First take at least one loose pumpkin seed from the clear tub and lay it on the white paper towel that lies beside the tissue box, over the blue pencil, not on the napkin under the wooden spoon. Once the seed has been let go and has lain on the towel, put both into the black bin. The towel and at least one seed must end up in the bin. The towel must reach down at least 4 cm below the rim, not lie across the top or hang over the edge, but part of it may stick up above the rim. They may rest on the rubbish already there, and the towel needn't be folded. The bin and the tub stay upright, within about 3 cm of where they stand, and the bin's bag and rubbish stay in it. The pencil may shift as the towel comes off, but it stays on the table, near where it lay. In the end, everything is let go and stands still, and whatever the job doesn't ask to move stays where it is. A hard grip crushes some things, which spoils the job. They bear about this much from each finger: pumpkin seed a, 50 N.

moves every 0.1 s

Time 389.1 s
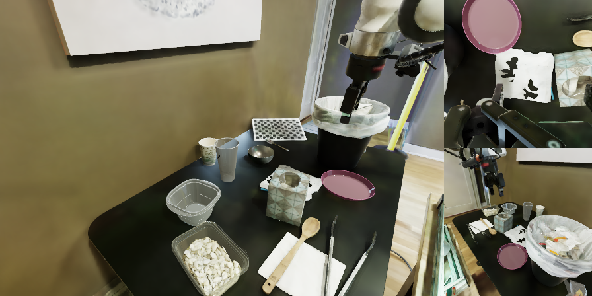C528 R588555392506598519437518424085e663456296

R493503496499495500494
R486505493498490500494
R473510486497486499491
R463514482497484500495
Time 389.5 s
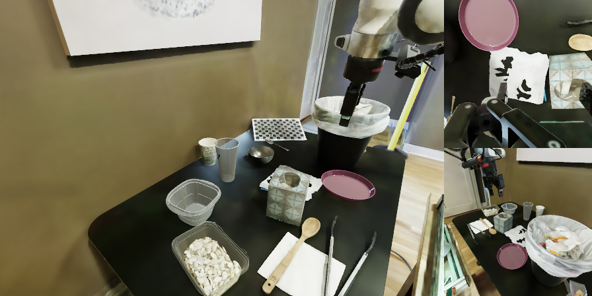C528 R585557390505598518444518419075e663455298

R449519476496483500491
R440522473496483500495
R431524470496483500491
R425525469495483500494
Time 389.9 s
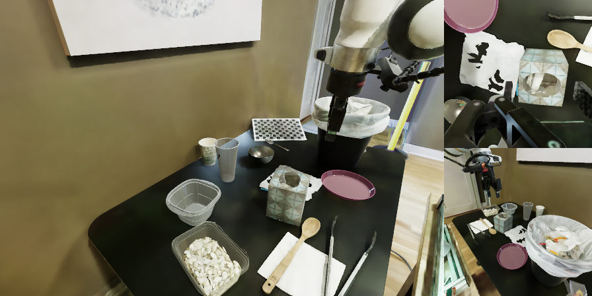C528 R569563380503599516459516410064e658452305

R422526468495483499490
R420527468495484499495
R419529468495484499491
R418529467494484499495
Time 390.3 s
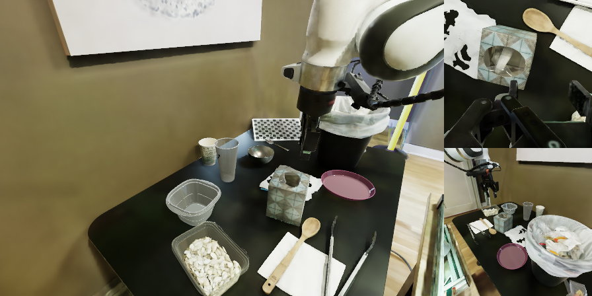C528 R549570369501599514476514404054e644450315

R418531467494485499489
R417531467494485499494
R418534467495484500490
R418536469495484500495
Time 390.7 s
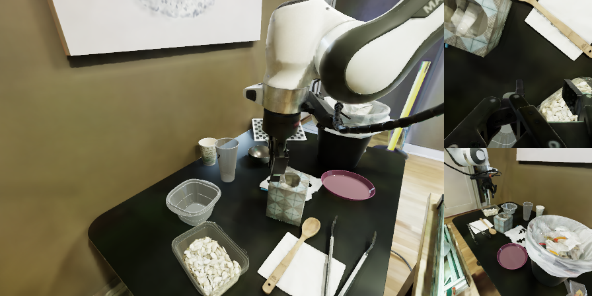C528 R528579358500600509491509401042e626452325

R420539470496483499491
R421542471496483499494
R422546473496483499490
R424551473496483500495
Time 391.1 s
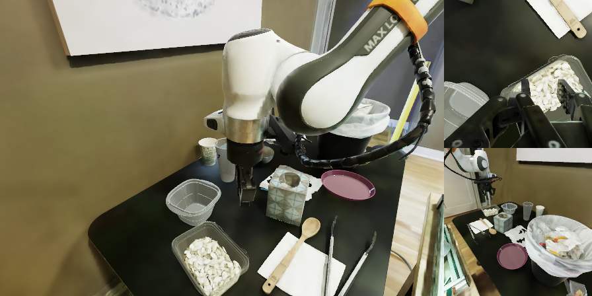C528 R509590347501600505508505400031e607459333

R431553477497483500494
R438554480497483500500
R449550486497483500500
R458545491497483500500
